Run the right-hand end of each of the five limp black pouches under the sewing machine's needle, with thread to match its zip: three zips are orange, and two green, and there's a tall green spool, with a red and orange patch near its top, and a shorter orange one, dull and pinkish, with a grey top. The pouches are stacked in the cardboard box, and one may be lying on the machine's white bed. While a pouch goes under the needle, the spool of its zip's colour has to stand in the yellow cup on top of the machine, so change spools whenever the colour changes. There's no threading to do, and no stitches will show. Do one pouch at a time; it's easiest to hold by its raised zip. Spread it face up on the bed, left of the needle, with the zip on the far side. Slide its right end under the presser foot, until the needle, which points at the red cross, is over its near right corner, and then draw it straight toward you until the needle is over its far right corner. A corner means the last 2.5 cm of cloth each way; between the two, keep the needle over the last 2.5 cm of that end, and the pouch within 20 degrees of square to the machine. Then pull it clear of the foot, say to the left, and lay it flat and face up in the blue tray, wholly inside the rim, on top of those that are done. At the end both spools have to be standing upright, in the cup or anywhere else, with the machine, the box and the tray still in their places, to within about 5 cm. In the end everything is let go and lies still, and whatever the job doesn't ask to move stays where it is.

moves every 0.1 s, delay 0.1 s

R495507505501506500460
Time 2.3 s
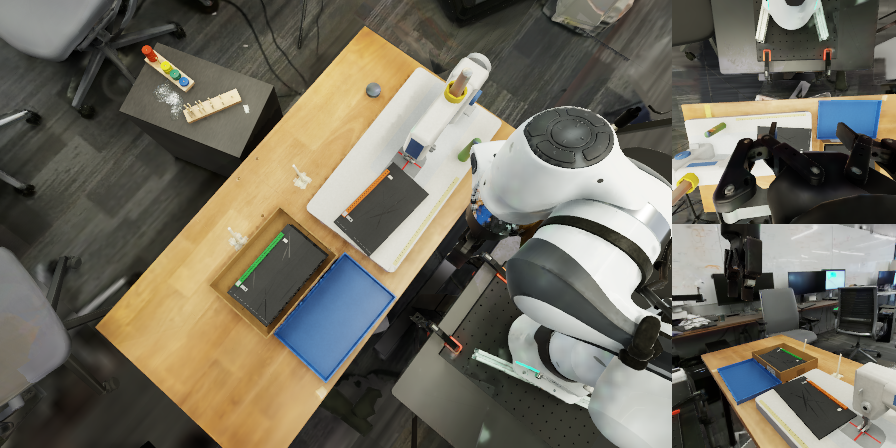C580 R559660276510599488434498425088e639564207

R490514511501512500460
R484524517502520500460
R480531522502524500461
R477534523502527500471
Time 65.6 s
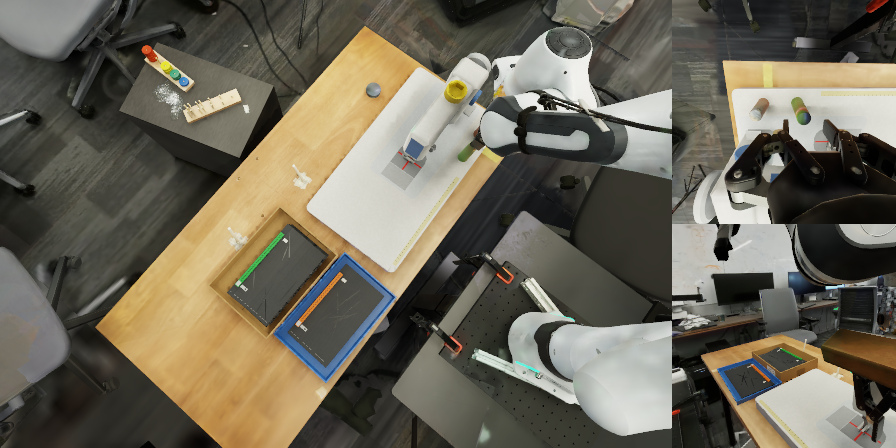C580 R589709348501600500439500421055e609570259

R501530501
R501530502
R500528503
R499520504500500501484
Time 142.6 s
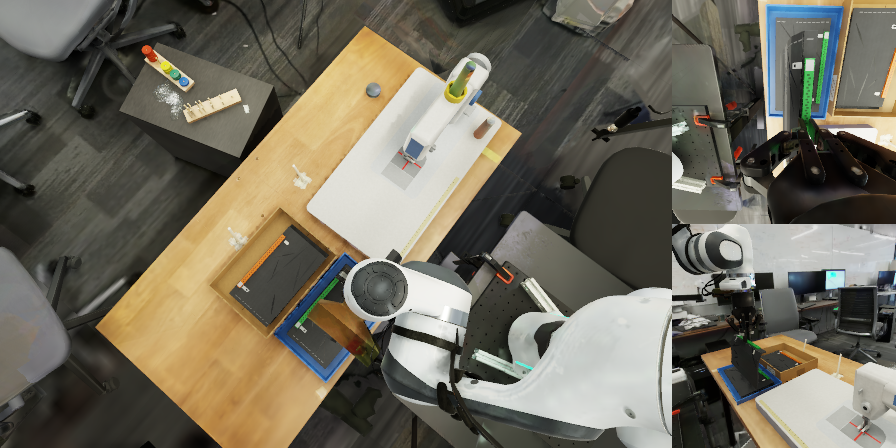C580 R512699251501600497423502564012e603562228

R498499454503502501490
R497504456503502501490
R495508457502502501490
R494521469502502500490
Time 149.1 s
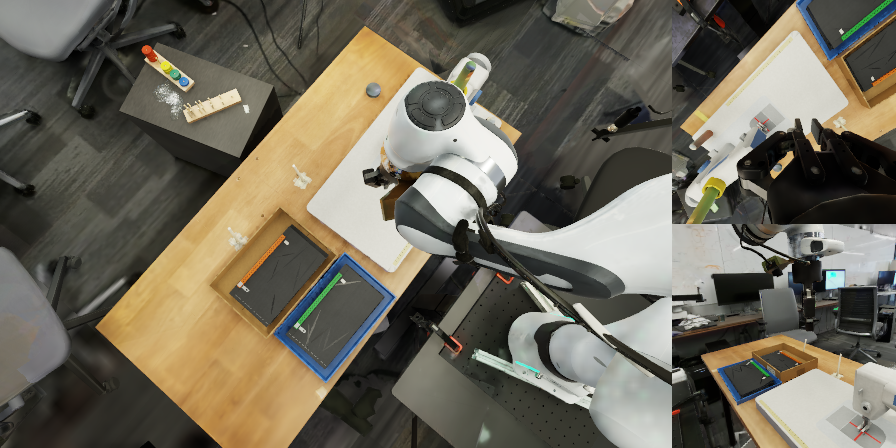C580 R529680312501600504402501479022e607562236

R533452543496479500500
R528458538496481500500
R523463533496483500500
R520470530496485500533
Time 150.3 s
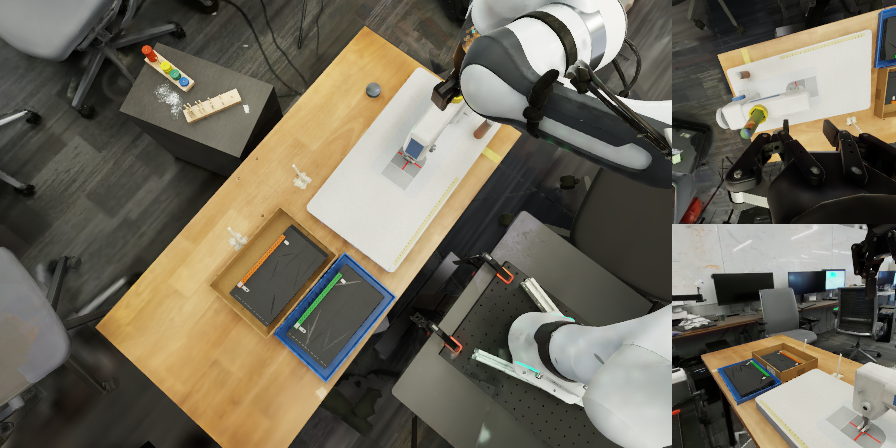C580 R555660347501600504421503438056e610563242

R519497539496487501500
R519497539496487501500
R519497540496487501500
R517505538496488501500
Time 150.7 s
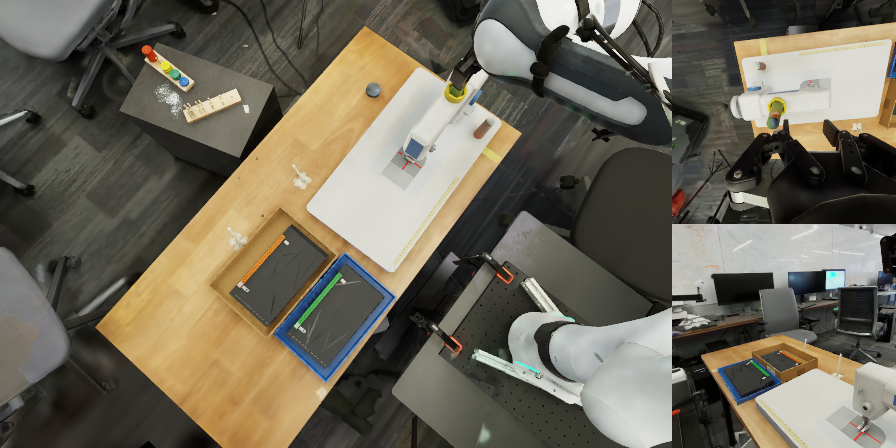C580 R565660360501600503431503427056e608566249

R513511534497491501500
R506512524497494500500
R500516515497496500500
R495517509498497501500
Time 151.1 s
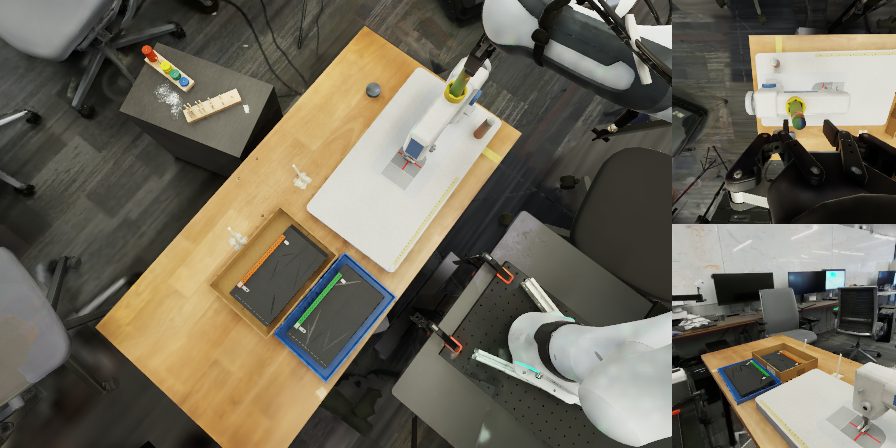C580 R571664369502600502438503422056e606569256

R493516506498498502500
R493515506
R494512507
R494510506
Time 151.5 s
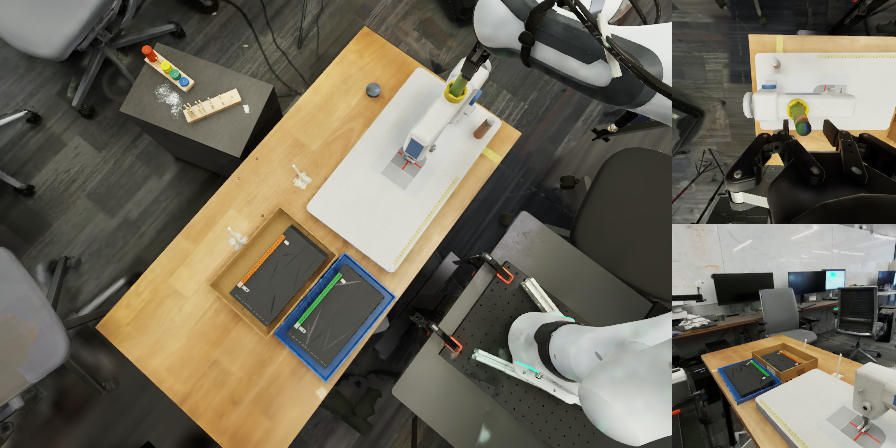C580 R571669370502600500439501421056e604570259

R494509505
R494508504
R493508503
R494508502
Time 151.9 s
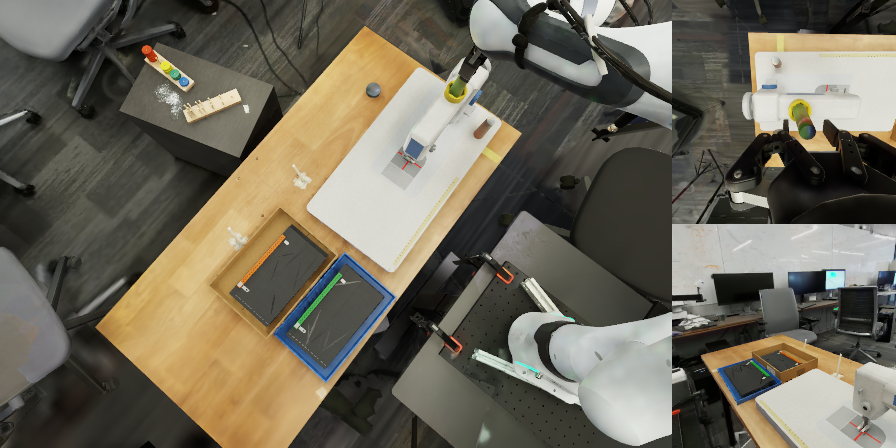C580 R572672371502600500439501421056e603571260

R494506501
R494503501
R494501501
R494500501
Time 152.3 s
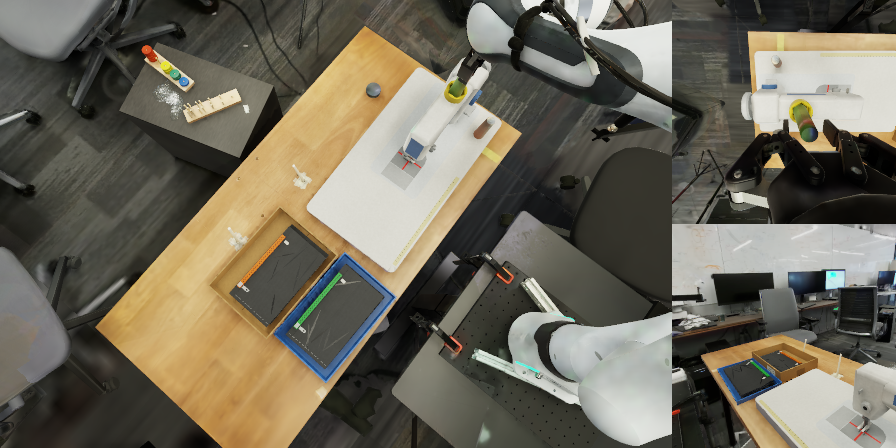C580 R571674371502600500439501421056e603572261

R494500501
R494500501
R495500500
R497500500
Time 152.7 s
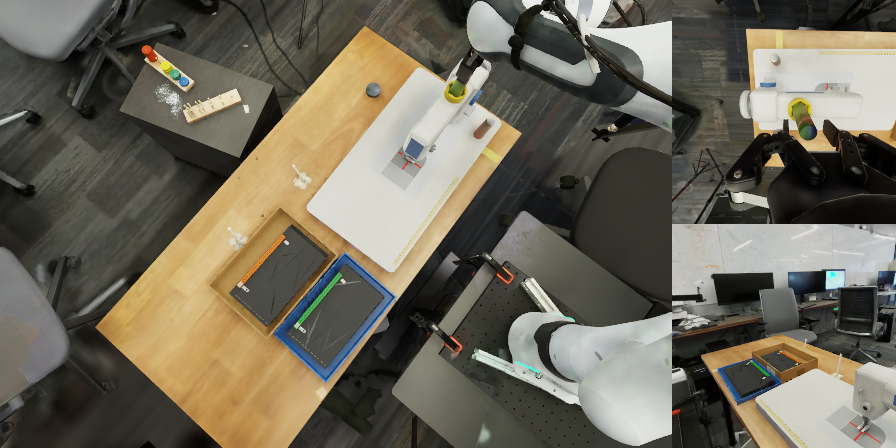C580 R570674371501600500439500421056e603572261

hold
hold
hold
hold
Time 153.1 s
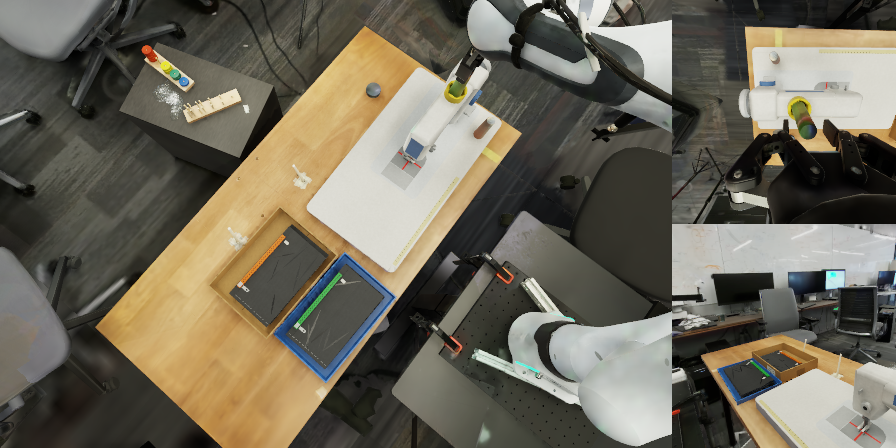C580 R570674371500600500439500421056e603572261

R499500500500500500460
R500500500500500500460
R501500500500500500460
R501500500500500500460
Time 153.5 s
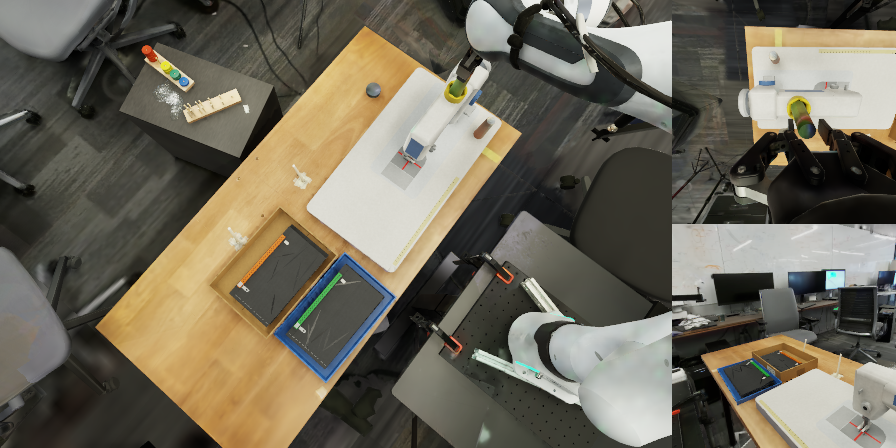C580 R570674371500600500439500420037e603572261

R500500500500500500467
R500500500500500500475
R500500500500500500475
R500500500500500500475
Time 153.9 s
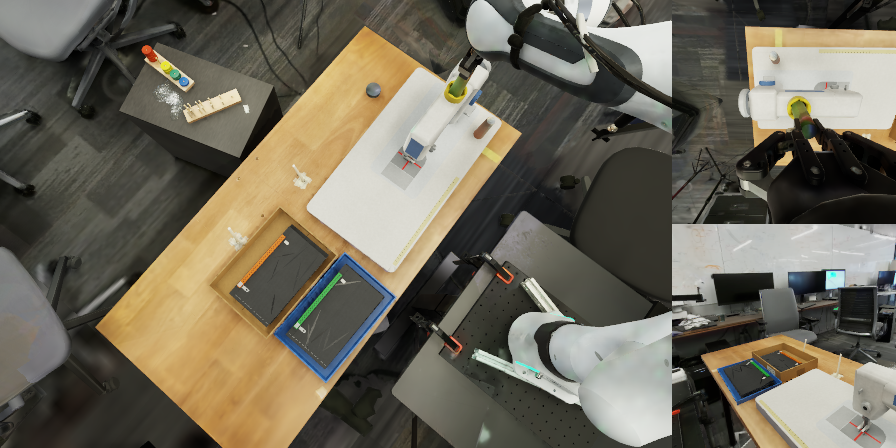C580 R570674371500600500439500420024e603572261

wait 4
R501489500
R501478500
R507469493
R513462485
R522471474
R529484463
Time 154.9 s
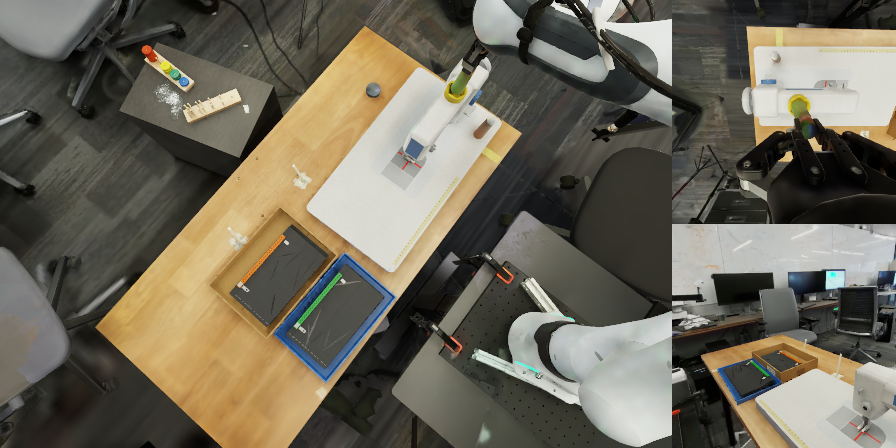C580 R570670371499600501439500421024e604571259

R534500456
R535510453
R532518456
R530522460
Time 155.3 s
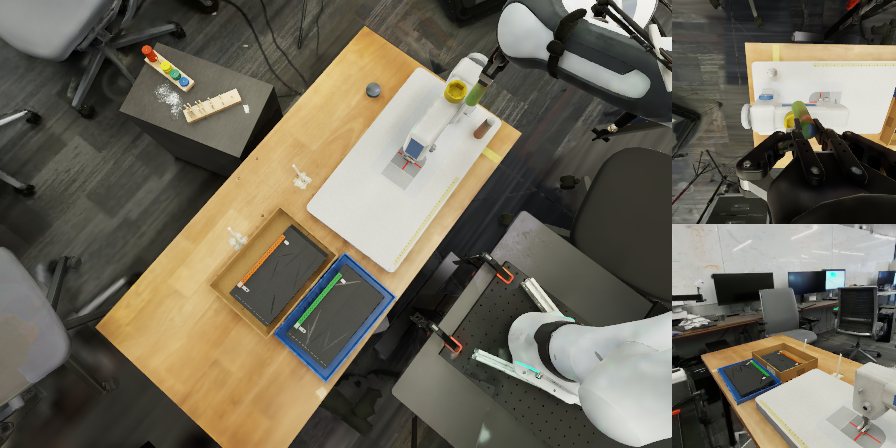C580 R579669362499600499439499421024e609567252

R526528465
R523531470
R519534476
R517536481
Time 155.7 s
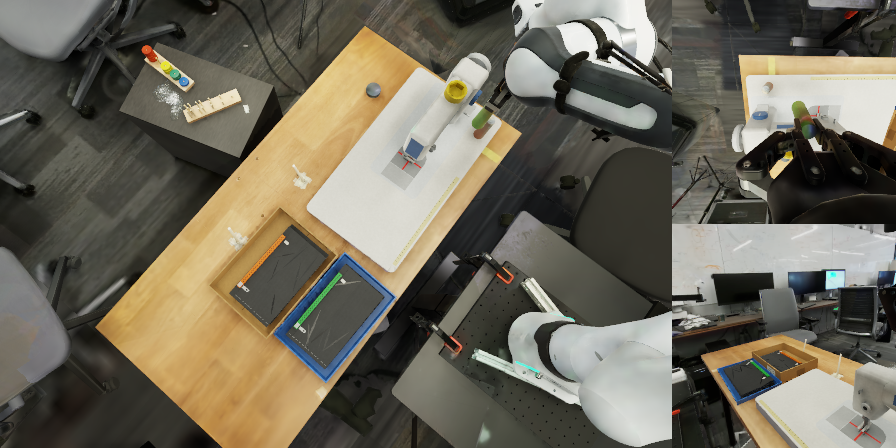C580 R585679353499600499439498421024e612565248

R514538486
R512540490
R508542495
R505544498
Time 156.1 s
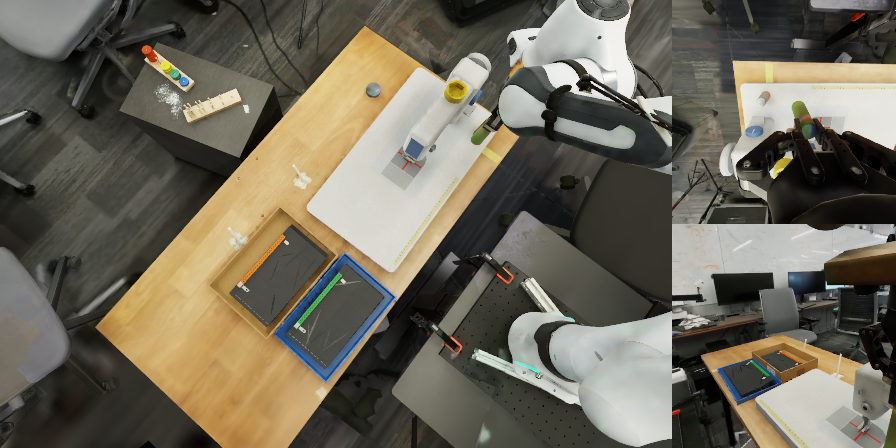C580 R588692348500600500439500421024e612565249

R503545501
R502543502
R500532503
R499527503
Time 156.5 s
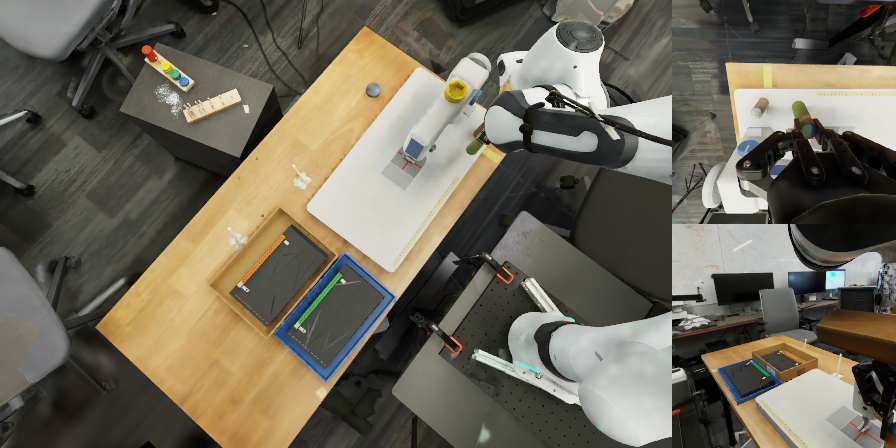C580 R589705347500600500439500421024e608568255

R498522503
R497519503
R498516503
R497513503
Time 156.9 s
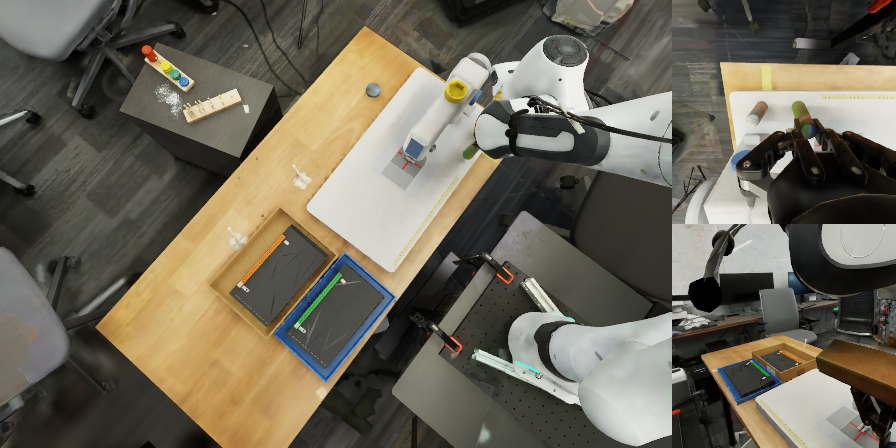C580 R590713347501600500439501421024e605571260

R497508503
R497507503
R497506503
R496507503
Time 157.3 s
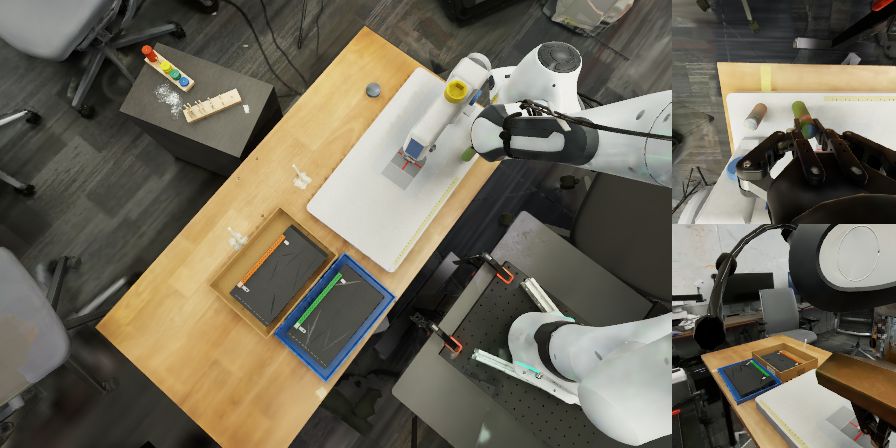C580 R590716347501600500439501421024e604572262

R496508503
R496508503
R496505503
R497502504
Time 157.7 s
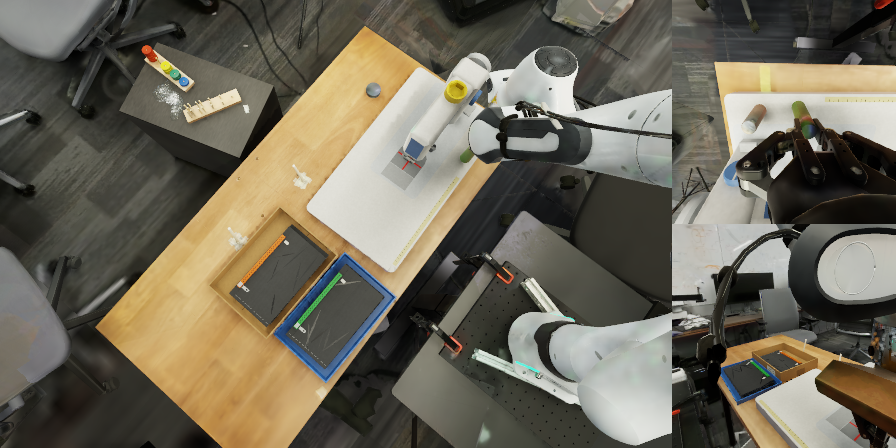C580 R590719347501600500439501421024e603573263

R496500504
R496499504
R496499504
R496499504
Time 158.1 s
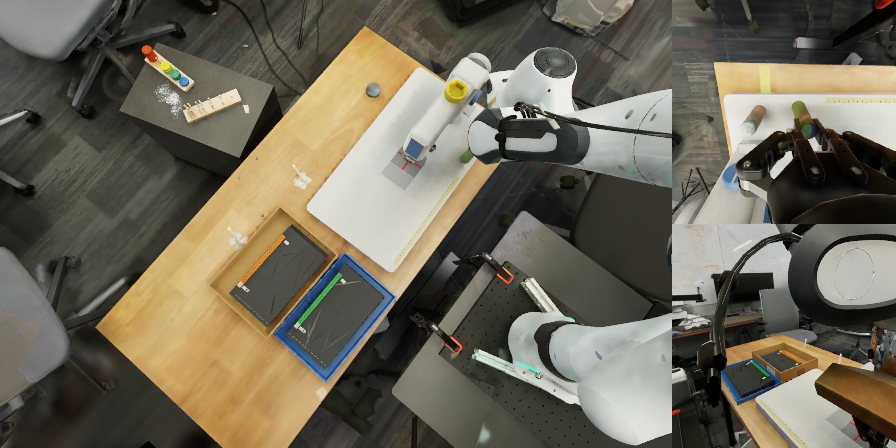C580 R590719347501600500439501421024e603573263

R497499504
R498499503
R499499502
hold
